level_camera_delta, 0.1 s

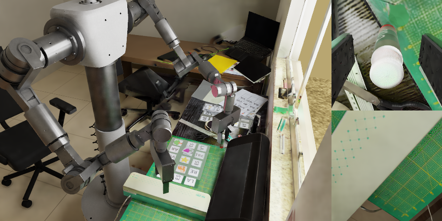R -16 818 690, 1 100 0, 31 0 -95, 94. L 305 892 1037, 0 100 1, -78 0 -63, 48. Base. Camera 957, 0 56 83, 100 0 0

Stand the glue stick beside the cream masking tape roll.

R500500500500500500501 L500503500500500500498 B500500500
